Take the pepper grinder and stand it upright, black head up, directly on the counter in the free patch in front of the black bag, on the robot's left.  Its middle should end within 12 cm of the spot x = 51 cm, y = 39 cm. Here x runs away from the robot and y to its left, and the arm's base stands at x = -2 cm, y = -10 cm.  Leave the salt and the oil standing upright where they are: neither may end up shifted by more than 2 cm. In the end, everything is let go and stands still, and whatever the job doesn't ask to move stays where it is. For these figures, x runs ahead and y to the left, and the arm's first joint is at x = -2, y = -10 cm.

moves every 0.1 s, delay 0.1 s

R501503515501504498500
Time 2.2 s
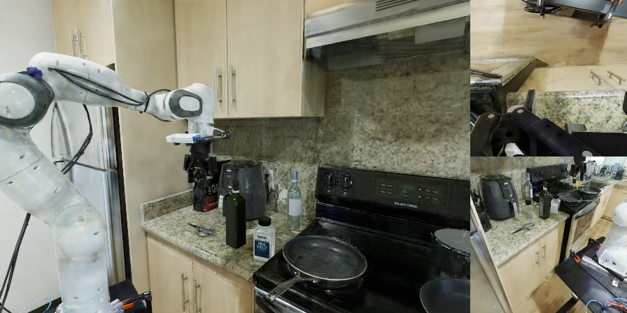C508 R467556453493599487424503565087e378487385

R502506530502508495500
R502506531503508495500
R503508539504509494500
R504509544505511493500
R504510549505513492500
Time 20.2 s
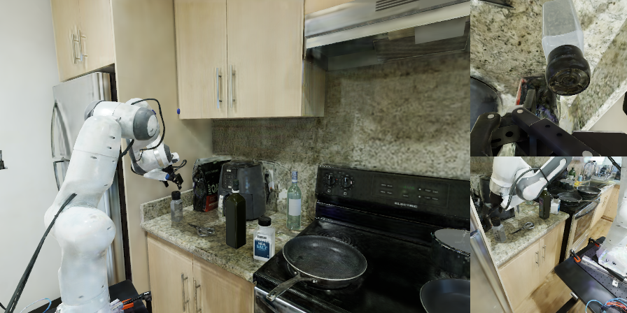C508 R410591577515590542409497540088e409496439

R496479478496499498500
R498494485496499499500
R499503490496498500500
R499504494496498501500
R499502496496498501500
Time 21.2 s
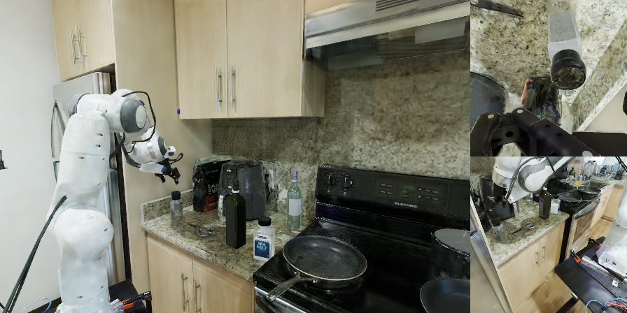C508 R409584570516591539408499540088e405491431

R501499502
hold
hold
hold
hold
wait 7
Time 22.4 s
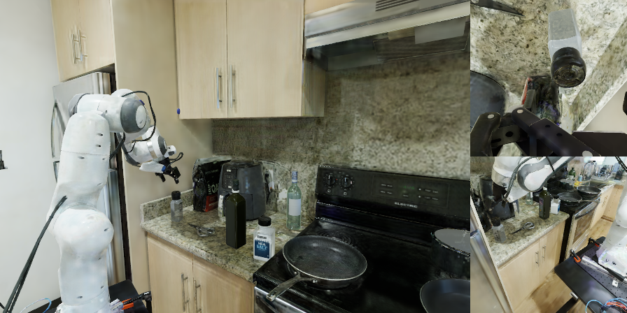C508 R409583571516591539408499540088e405491431

hold
hold
hold
hold
hold
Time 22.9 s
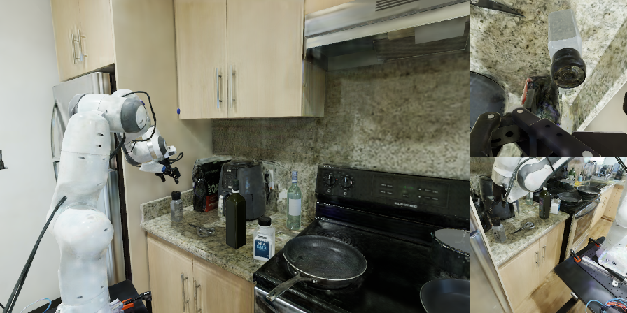C508 R409583571516591539408499540088e405491431

hold
hold
hold
hold
hold
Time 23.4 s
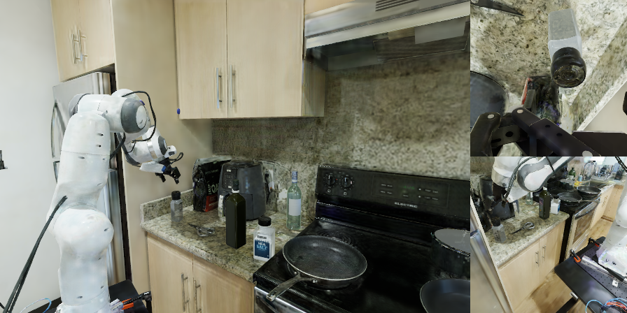C508 R409583571516591539408499540088e405491431

done
